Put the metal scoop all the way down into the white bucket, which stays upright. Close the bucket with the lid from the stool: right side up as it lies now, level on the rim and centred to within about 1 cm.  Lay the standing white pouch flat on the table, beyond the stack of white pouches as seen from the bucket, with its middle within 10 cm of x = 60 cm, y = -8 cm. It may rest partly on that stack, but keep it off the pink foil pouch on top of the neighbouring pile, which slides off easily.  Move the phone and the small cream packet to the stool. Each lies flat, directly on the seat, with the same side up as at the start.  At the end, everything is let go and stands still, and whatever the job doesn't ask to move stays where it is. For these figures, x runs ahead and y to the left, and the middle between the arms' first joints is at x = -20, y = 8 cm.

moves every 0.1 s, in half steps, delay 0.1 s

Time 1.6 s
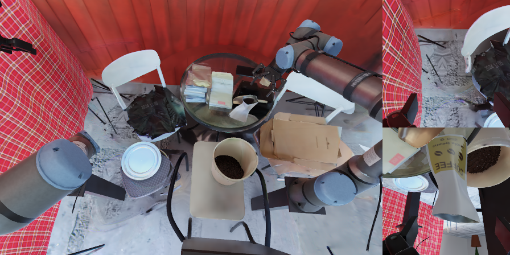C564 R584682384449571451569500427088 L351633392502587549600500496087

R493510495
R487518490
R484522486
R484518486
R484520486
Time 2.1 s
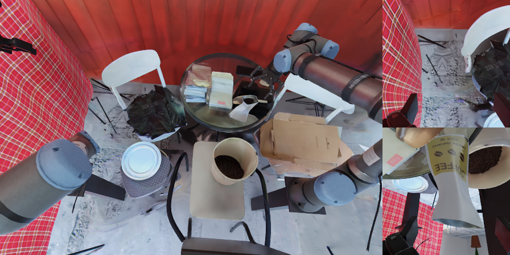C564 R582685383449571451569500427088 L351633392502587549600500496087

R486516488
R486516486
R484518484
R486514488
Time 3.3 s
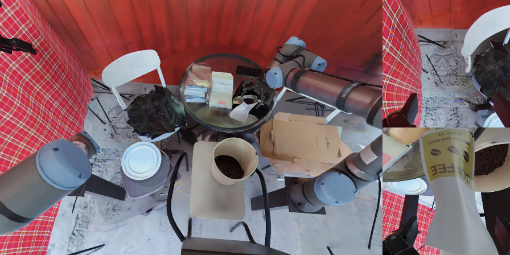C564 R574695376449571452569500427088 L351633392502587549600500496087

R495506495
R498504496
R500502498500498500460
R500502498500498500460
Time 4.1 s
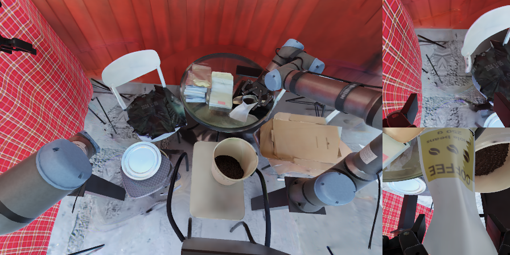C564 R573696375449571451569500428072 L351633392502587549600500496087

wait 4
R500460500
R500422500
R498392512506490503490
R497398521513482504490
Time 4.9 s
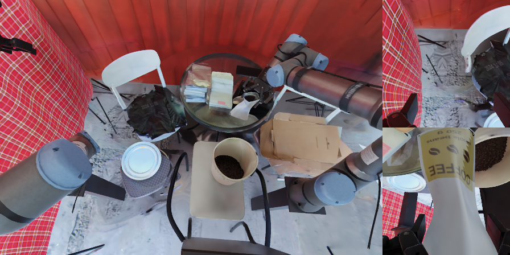C564 R573688375449571451570500428072 L351633392502587549600500496087

R496420533519470506490
R498438534521466507490
R497458541523462507490
R497468539523462507490
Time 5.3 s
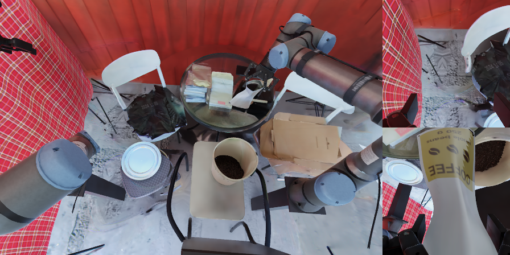C564 R573673381456575450583511445072 L351633392502587549600500496087

R495474539523462507490
R497474539523462507490
R497474541523464507490
R497474541523464507490
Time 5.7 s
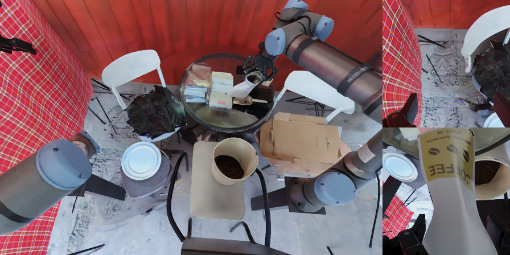C564 R572669387464580452591520465072 L351633392502587549600500496087

R495476541523462507490
R495476539523462507490
R495474539523462507490
R497474539523464507490
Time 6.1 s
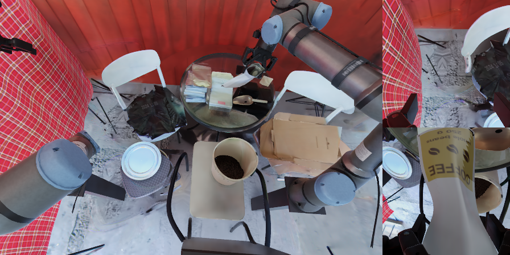C564 R572665395471585456596528490072 L351633392502587549600500496087

R495474541523462507490
R497476541523462507490
R495474541523462507490
R497474541523464507490
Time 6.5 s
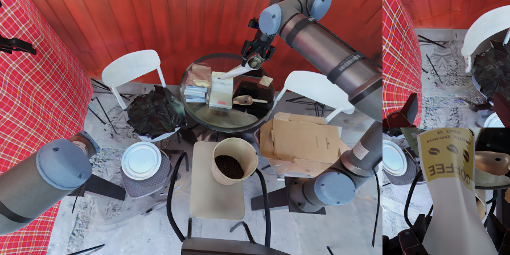C564 R571660402476590463593532517072 L351633392502587549600500496087

R495474541523464507490
R495474541523464507490
R495474541523462507490
R495474541523462507490
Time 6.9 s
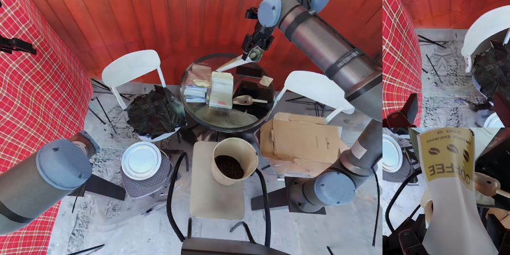C564 R570654410480594472584531545072 L351633392502587549600500496087

R495474541523462507490
R495474541523464507490
R495474541525462507490
R495474541525462507490
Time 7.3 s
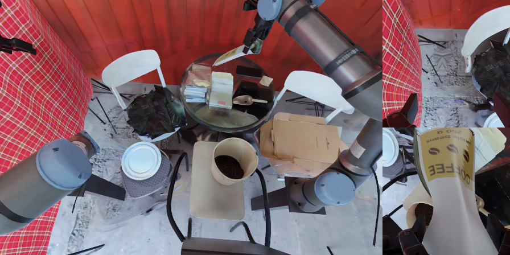C564 R570650417481596482569526567072 L351633392502587549600500496087

R493474541523462507490
R493472541523464507490
R495474543523464507490
R497474543523464507490
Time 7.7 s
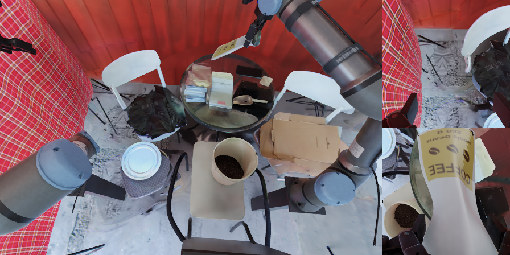C564 R568646423481598490552519583072 L351633392502587549600500496087

R497470543523462507490
R497472543523462507490
R497472543523462507490
R497474543523464507490
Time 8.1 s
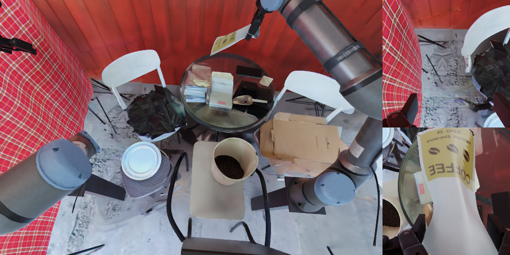C564 R568641431477597499530508595072 L351633392502587549600500496087

R498484529515478504490
R500492514508490503490
hold
hold
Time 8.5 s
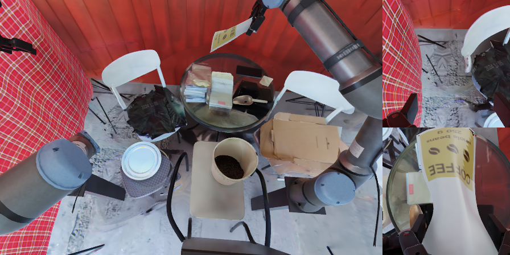C564 R567639435474597504517500598072 L351633392502587549600500496087

hold
hold
hold
hold
hold
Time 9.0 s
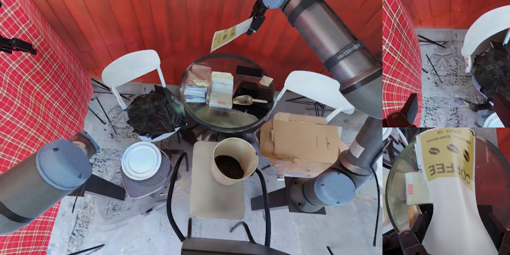C564 R567638435474597505518500598072 L351633392502587549600500496087

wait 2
R495512509498502500490
R481544537497504506490
R464592579496508515490
R450642615495510523490
R451684637493514527490
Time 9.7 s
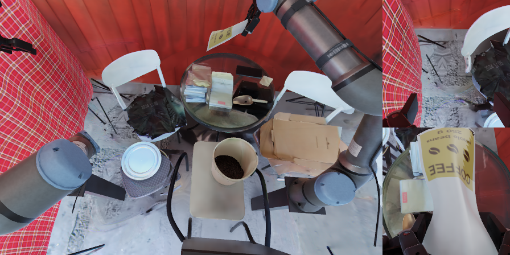C564 R562651447467594504521503598072 L351633392502587549600500496087

R458714645492514531490
R474738641492516535490
R490746624493514537490
R507744602494512535490
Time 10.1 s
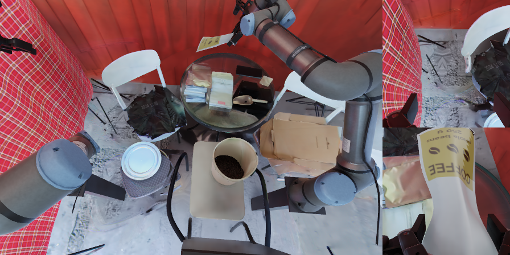C564 R556690472448585505528512595073 L351633392502587549600500496087

R518726578494510531490
R525696551495508525490
R526652531497508521490
R520598514498504512490
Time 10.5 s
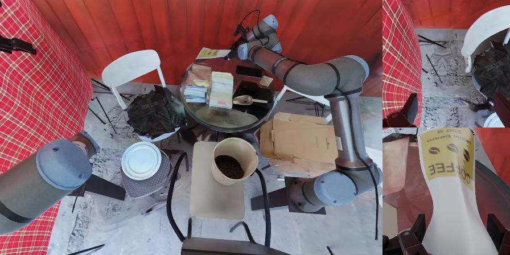C564 R560725483434575506531519593073 L351633392502587549600500496087

R511548505497502506490
R502516500
R500504500
R500506500
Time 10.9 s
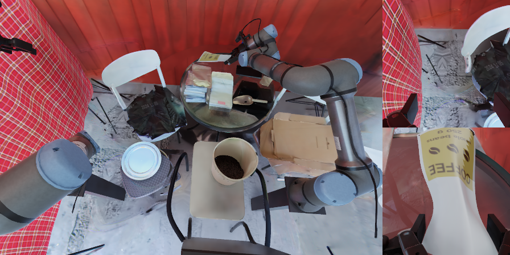C564 R561731484432573506531521593073 L351633392502587549600500496087

R500506500
R500506500
hold
hold
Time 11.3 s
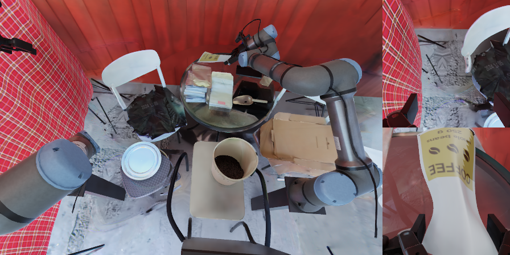C564 R561731484432573506531521593073 L351633392502587549600500496087

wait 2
R500504500
R500508500
R500512500
R500512500
R500508500502500500516
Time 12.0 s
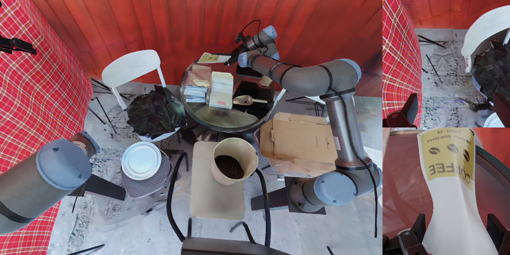C564 R561733484432573506531521593073 L351633392502587549600500496087

R500504500502500500516
R500502500500500500516
R498498500500500500510
R524472497
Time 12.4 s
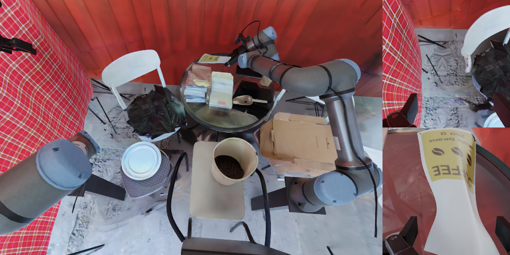C564 R561734484432573506531521593088 L351633392502587549600500496087

R550446494
R571420487
R568414481502498500500
R559416456506490497485
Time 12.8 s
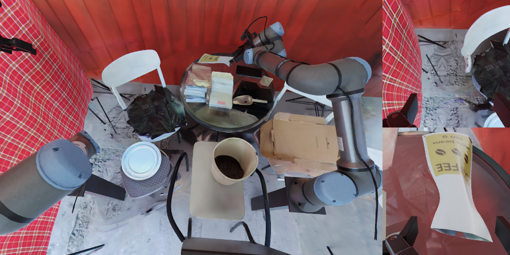C564 R570725482432573506531521593088 L351633392502587549600500496087

R552418435510484497485
R543420414512480496473
R541420410514480496486
R536420407513480494474
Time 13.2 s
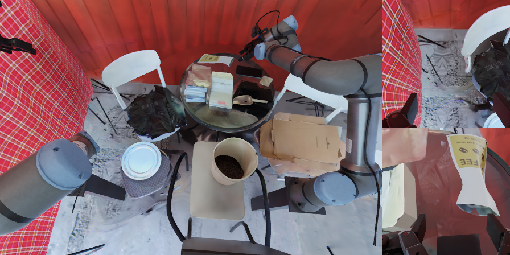C564 R580709468433575503521515597059 L351633392502587549600500496087

R539422408513480494486
R527450442508486497486
R513476474504494499500
hold
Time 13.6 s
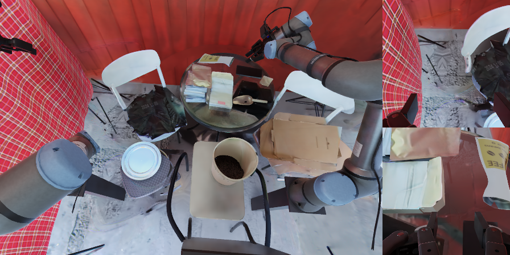C564 R584700457435576501512509599046 L351633392502587549600500496087

hold
hold
hold
hold
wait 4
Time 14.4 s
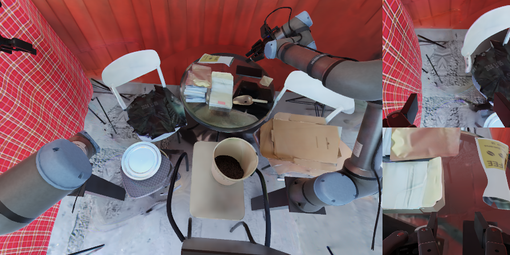C564 R585700457435576502512509599046 L351633392502587549600500496087

R503500494
R515504472502498500500
R529508440504494498500
R546514407506492497500
R558516384506492497500
R565522363506490499500
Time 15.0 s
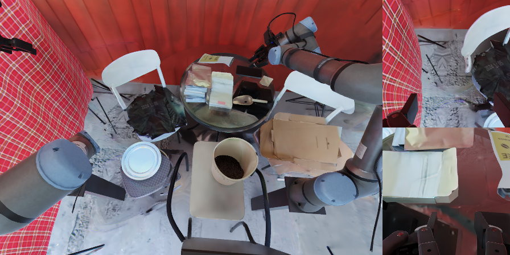C564 R591702442436577501508506599046 L351633392502587549600500496087

R565526350506490497500
R565530344506490497500
R559530349506490497500
R551530364506490499500
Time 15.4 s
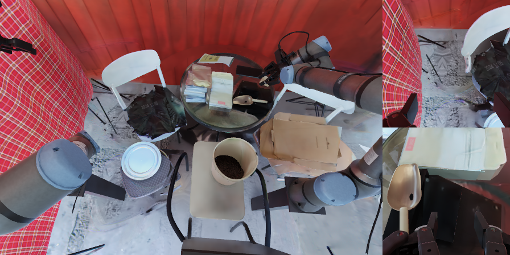C564 R603707414437578499502503600046 L351633392502587549600500496087

R538524392506492499500
R525516430
R512506470
R505502493
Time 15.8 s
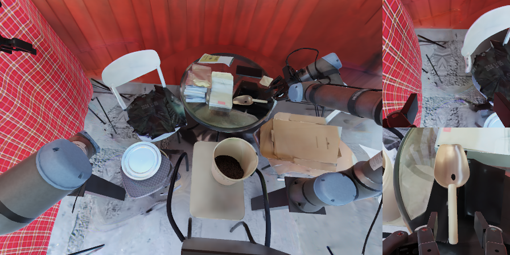C564 R608710399437578499499500600046 L351633392502587549600500496087

hold
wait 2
R494510501
R486520502500498502500
R484522500
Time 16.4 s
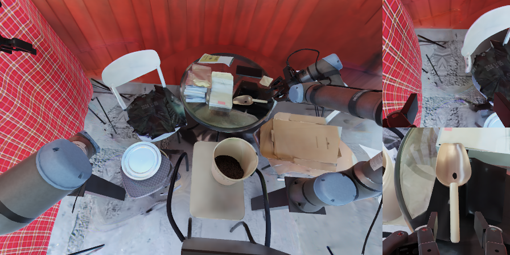C564 R607711400437578499499500600046 L351633392502587549600500496087

R482522500
R482524498498498502500
R484522498
R486520498
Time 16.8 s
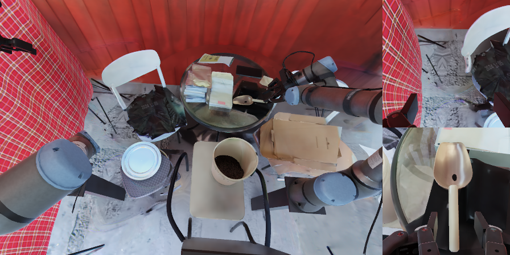C564 R604715400436577498497500600046 L351633392502587549600500496087

R484520498
R480526499
R479526497
R482524498
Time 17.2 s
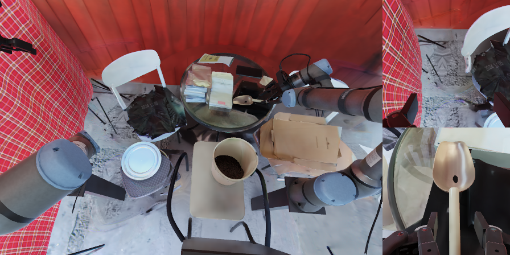C564 R602718400436577498497500600046 L351633392502587549600500496087

R481524496
R486520498
R488516498
R494508499
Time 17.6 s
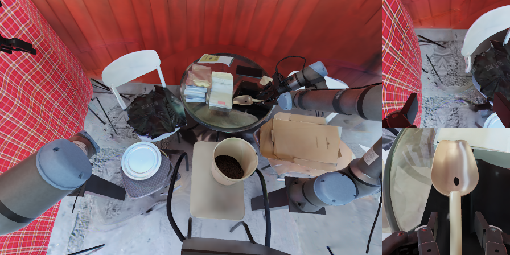C564 R599721400436577498497500600046 L351633392502587549600500496087

R496506499
R500502498500500500460
R500502498500500500460
R500502498500500500460
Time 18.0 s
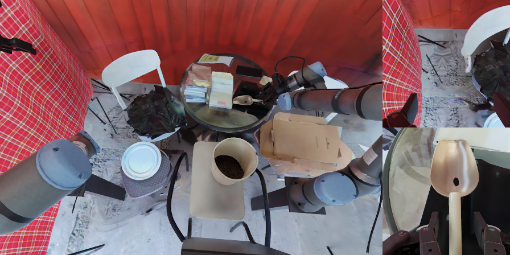C564 R598722400436577498497500600035 L351633392502587549600500496087

R500502498498500500473
R500502498498500500486
R500502498498500500486
R498500502500500500486
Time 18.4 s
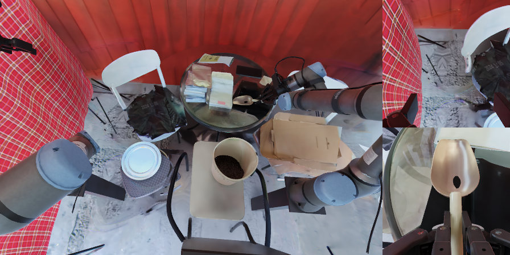C564 R598722399436577498497501600014 L351633392502587549600500496087

hold
hold
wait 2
R499466496
R497430494500502500490
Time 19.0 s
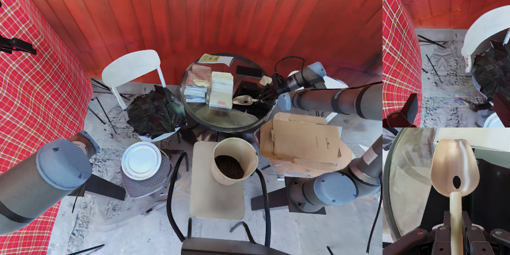C564 R598722399436577498497501600014 L351633392502587549600500496087

R490406473496514497490
R482412456491526493490
R476424437487534490490
R474428437487534490490
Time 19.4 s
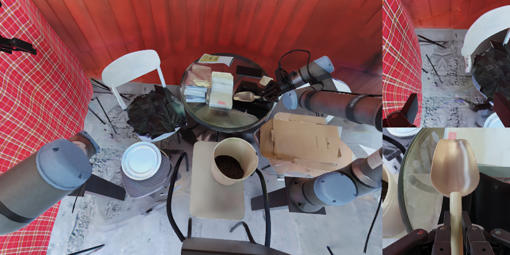C564 R596708394438579501507504600014 L351633392502587549600500496087

R473434433487534490490
R475434433487536490490
R475434433487536490490
R475432433487536490490
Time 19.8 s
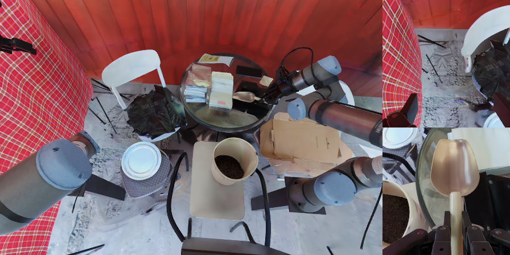C564 R591694381445583508532512594014 L351633392502587549600500496087

R484456458491522493490
R493482481496510497490
hold
hold
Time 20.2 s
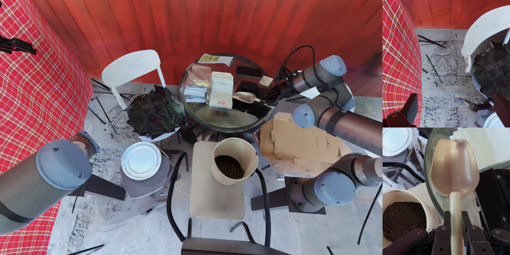C564 R589689376449586510542515590014 L351633392502587549600500496087

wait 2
R500500498
R497502494498502500490
R491506489494506499490
R486510482490510497490
R481514476485512496490
